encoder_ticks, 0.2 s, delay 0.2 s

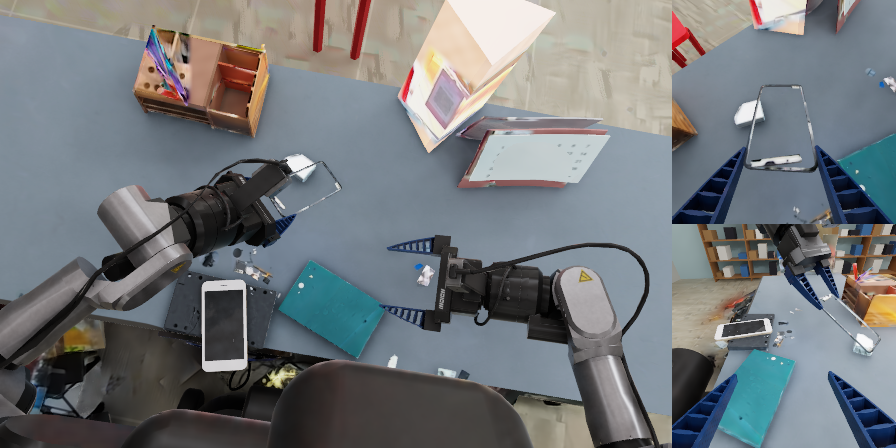R joints -14 -43 22 -78 60 -72 -16, 290 -94 134, 0 95 -31, 100 0 0, 91. L joints -13 46 -28 -117 -135 -50 -86, 386 112 131, 49 -49 -72, -70 -71 1, 66. Camera 149 36 1037, 23 -3 -97, 16 -99 7
1892,1555,2300,1164,2733,1229,1865,91,1901,2570,1731,715,512,1474,1066,66

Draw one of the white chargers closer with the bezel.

1892,1555,2300,1164,2733,1229,1865,92,1847,2654,1699,776,829,1516,1399,50
